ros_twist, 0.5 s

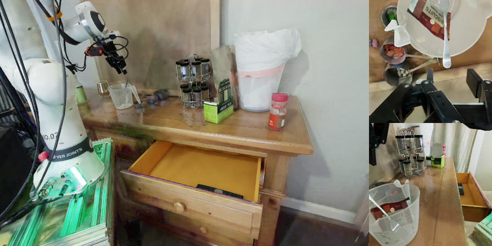R 206 523 194, 28 18 -94, -54 84 0, 48. Camera 214 -590 360, 25 86 -45, 94 -33 -10

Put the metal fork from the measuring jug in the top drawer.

twist: {linear: {x: 0.000, y: 0.001, z: 0.000}, angular: {x: 0.00, y: 0.00, z: 0.00}}
gripper: {position: 0.047}
